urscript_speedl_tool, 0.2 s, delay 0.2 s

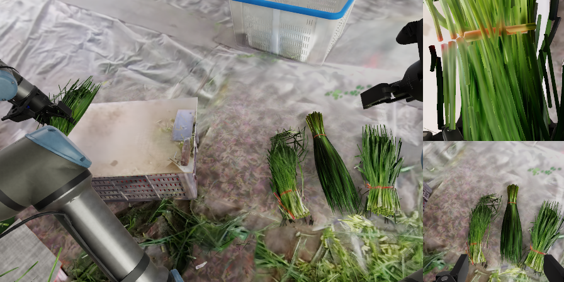R 329 442 406, -4 88 48, 99 -1 10, 88. L -635 691 640, 26 96 -2, -96 26 3, 77. Camera 1046, -9 80 60, 99 11 0

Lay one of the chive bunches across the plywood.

speedl(in_tool([0.000, 0.000, 0.000, 0.00, 0.00, 0.00]), a=5) # right
rq_move(0) # right
speedl(in_tool([-0.001, 0.020, 0.072, 0.00, 0.00, 0.00]), a=5) # left
rq_move(147) # left
